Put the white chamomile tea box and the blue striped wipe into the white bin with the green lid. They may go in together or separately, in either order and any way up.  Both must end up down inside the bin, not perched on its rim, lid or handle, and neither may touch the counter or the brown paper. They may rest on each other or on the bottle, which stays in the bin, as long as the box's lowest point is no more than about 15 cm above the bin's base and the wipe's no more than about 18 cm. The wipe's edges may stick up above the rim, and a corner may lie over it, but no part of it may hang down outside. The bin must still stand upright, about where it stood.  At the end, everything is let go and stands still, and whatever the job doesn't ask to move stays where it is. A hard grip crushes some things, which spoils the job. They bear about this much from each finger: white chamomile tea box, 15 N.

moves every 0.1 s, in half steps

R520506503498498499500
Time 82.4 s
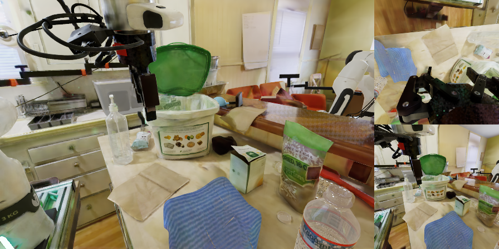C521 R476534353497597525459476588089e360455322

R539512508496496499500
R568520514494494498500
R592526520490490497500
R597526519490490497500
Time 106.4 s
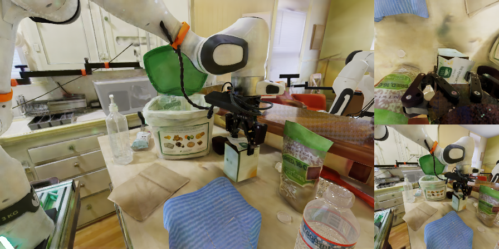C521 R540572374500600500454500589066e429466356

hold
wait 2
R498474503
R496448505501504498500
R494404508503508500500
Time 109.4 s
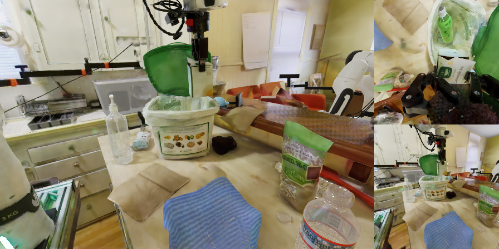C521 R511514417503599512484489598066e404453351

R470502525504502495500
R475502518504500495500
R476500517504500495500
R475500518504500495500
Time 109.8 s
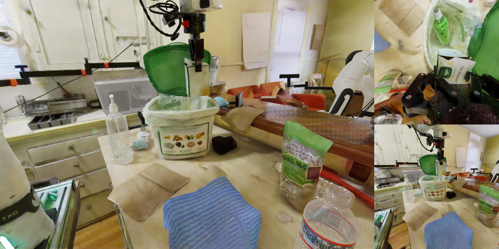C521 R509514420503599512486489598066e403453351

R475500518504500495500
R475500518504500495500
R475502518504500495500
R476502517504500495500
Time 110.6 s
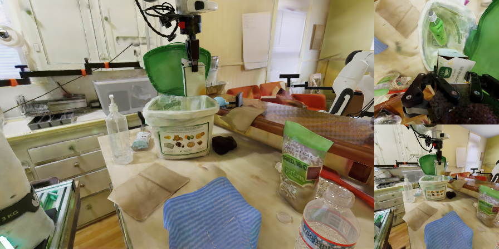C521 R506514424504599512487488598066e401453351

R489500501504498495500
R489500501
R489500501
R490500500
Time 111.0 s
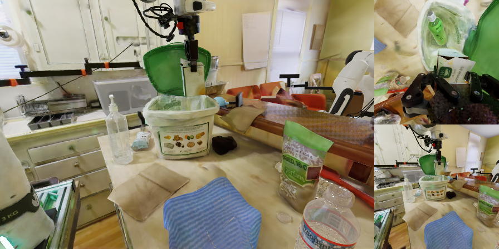C521 R505514424506599514486487598066e400452350

R496500499
hold
R504502498
R506502499
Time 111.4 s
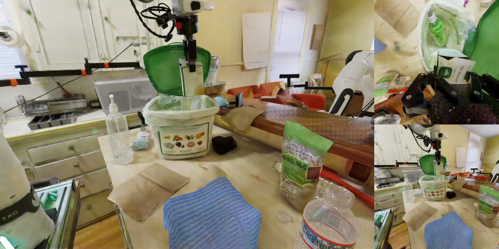C521 R504514424506599514486487598066e399452349

R504500501
R503500502
R503500502
R503500502
R503500502
R503500502
R505520504
R505540504
R505570504
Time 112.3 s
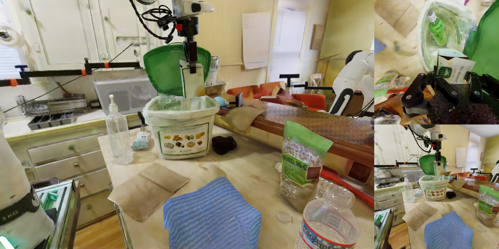C521 R505516424506599514486487598066e399452349

R503592502
R502588501
R499592502
R497592500
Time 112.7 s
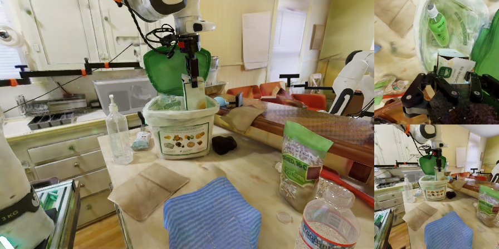C521 R506529424506599513487488598066e401452350

R497586500
R496586499
R497578500
R496562502
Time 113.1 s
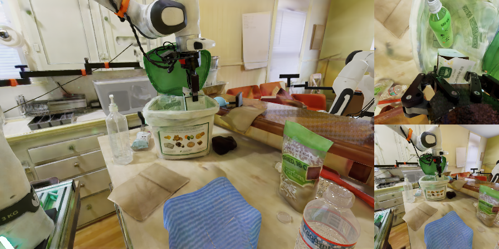C521 R506542424507599512487489598066e402453352

R496552502
R495542503
R495538503
R495530503
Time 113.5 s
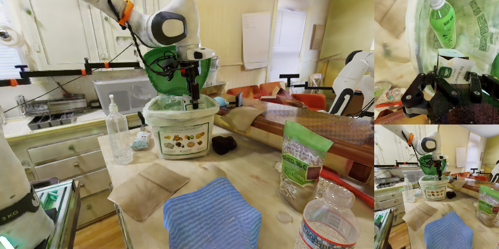C521 R506548424507599512486489598066e403453353

R495526503505498504500
R495524503505498504500
R496522505506498502500
R496522505506500502500
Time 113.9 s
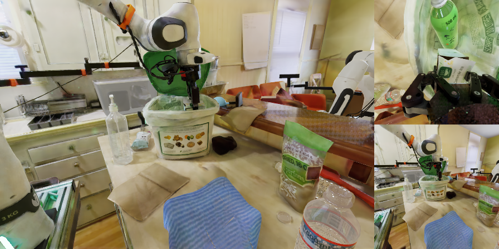C521 R506552424507599512486489598066e404454354

R496524505506500502500
R495518506506500502500
R495512506506500502500
R495508506505500504500
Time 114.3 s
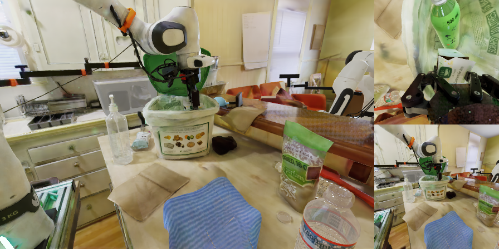C521 R506554424507599512486489598066e404454354

R495504506505500504500
R495502506506500505500
R496502505505498504500
hold
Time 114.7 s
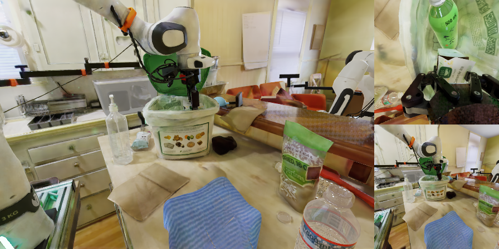C521 R506554425506599514486487598066e405454354

hold
hold
hold
hold
hold
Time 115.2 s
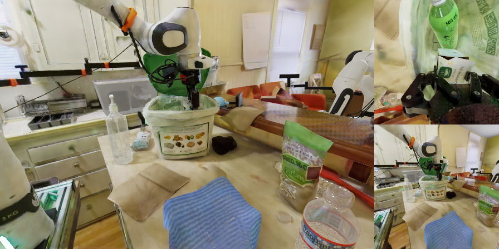C521 R505554425505599514486487598066e405454354

R498500499500500500513
R498500499500500500513
R498500499500500500509
hold
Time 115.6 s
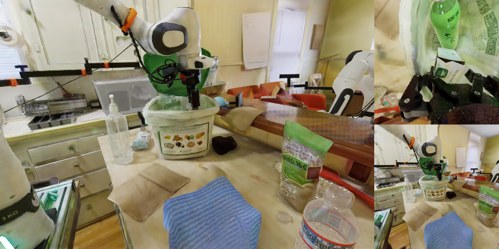C521 R505554425505599514486487598079e405454354

hold
hold
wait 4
R498472496
R496448492
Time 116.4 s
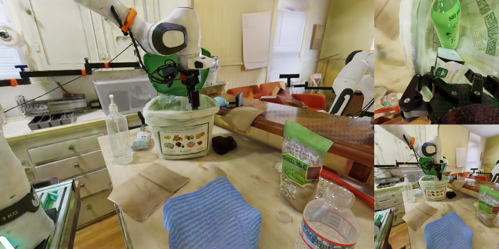C521 R505554425506599514486487598078e404454353

R495404481
R491368470
R491378441491498498500
R489406417482496493500
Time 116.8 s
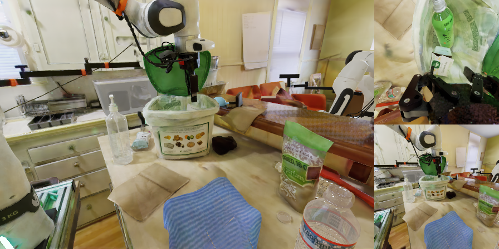C521 R504539421506599515485486598078e400452349

R489440399475492493500
R491470390471492492500
R490490387468490492500
R490498384468490492500
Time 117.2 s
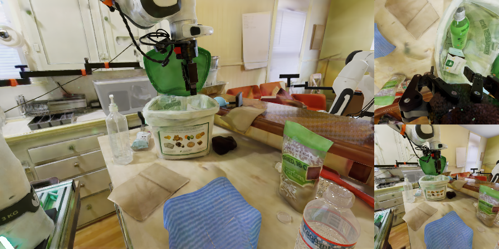C521 R503534408509600504481498598078e395451344

R490500407475492493500
R490498407475492493500
R489496399473492492500
R489494389470492489500
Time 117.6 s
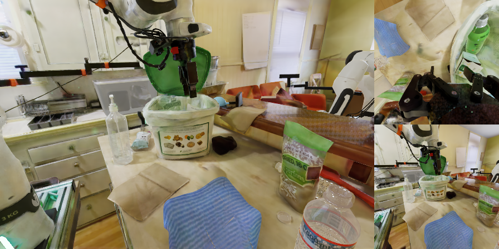C521 R502534396511599493477509597078e391450341

R490494407476494491500
R488500406476492491511
R489506402473492492511
R489510392469490491508
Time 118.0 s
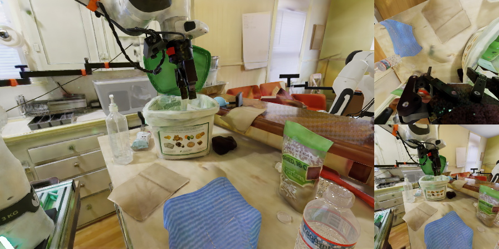C521 R501536383515597483473520594089e387450338

R492508411475492490500
R492516414473490489500
R493522413470488486500
R497526413470488486500
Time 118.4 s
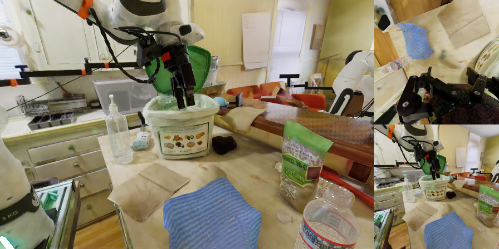C521 R499539371518594471469533589089e384450335

R499538415468488485500
R499546418467488484500
R500548423465488483500
R499554428467488481500
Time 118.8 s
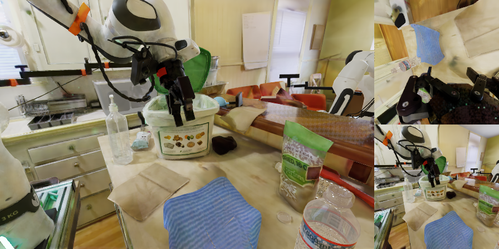C521 R498548359524588458465548580089e382450334

R499556430467488481500
R501556432467488481500
R503554436468488482500
R507550444473488483500
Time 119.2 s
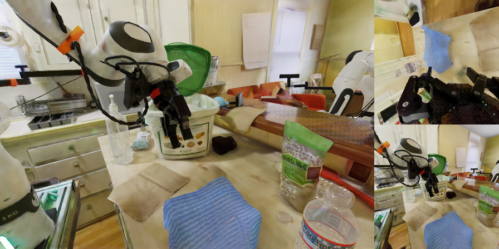C521 R496557349531578446463562569089e382450335

R510544452476490486500
R513536462480492487500
R515526471483494486500
R516520477486494486500
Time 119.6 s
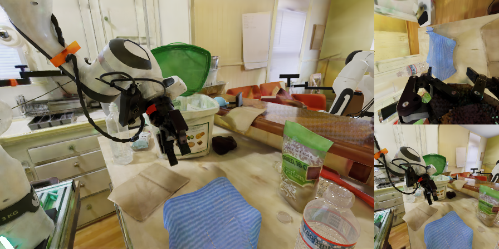C521 R495564343536572440462570561089e384450337

R518514481489494488500
R518512484490496490500
R518508487492496488500
R520508488492496488500
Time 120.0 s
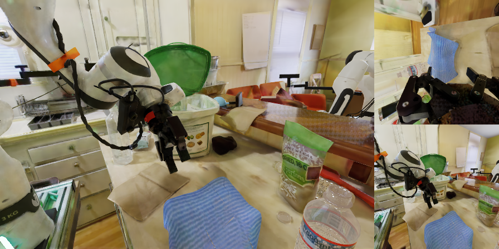C521 R495567340538568438462573557089e385450338

R519508489492496488500
R519508489493496489500
R518502494495496491500
R518498497496498492500
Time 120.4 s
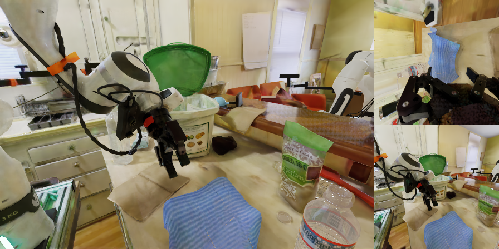C521 R495568339539566436462575554089e387450338

R518494499499498492500
R520492501499498492500
R520492501499498492500
R520492501499498492500
R517494501499498492500
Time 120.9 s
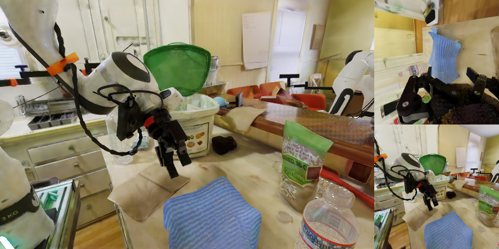C521 R496568338541565436464576554089e387450338

R513496503
R509498502
R504500501
R504500501
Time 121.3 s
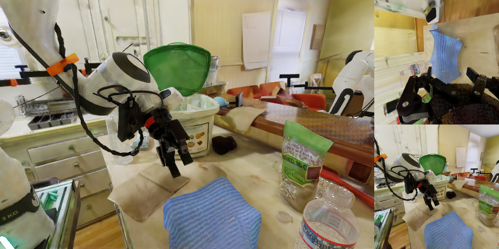C521 R497568339543564436465577554089e387450339

hold
hold
hold
hold
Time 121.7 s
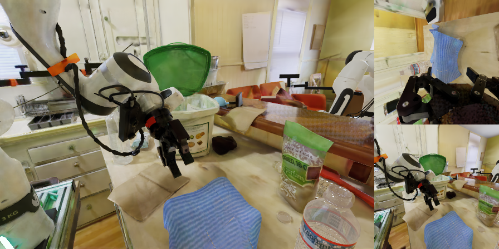C521 R498568339543564436465577554089e388450339

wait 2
R506514487
R510528475499498502500
R519542464
R523550455
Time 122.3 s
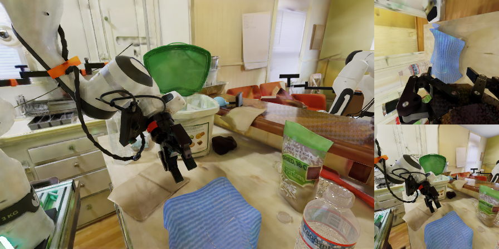C521 R499571336544563436464577552089e390450340

R526554452
R530550453
R525536466
R525532472
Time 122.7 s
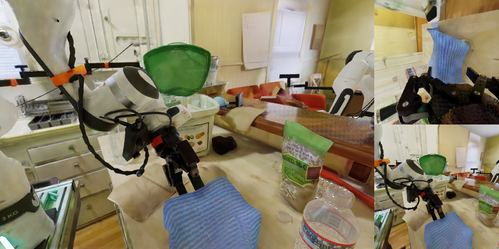C521 R502577329543564436464577552089e397451341

R523526475
R522524476
R517520478
R515518481
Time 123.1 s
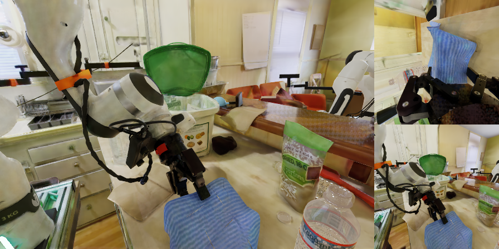C521 R505581326543564436464577552089e402452342

R514514483
R512514484
R512512484
R511512483
